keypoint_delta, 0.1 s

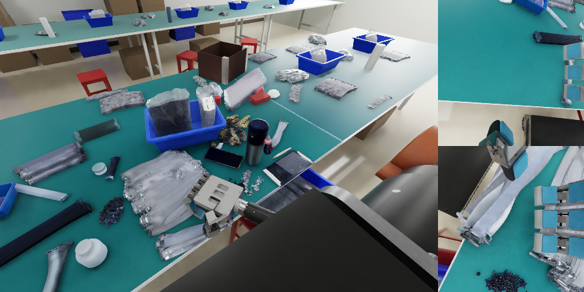R -50 616 282, -1 100 -5, 44 -4 -90, 23, tips -98 -67 135, -93 -101 129, -67 -118 126, -42 -134 123. L -600 457 -172, -31 94 16, 26 -7 96, 102, tips -103 47 144, -132 166 143, -104 184 141, -72 195 139. Base. Head -32 44. Camera 649, 0 69 72, 100 -1 0

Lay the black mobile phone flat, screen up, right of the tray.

R500486501493501518510500483t500503502i495493504m496493505r496493505 L500500500502499504499500495t500500500i500500500m500500500r500500500 B500500500 E501500
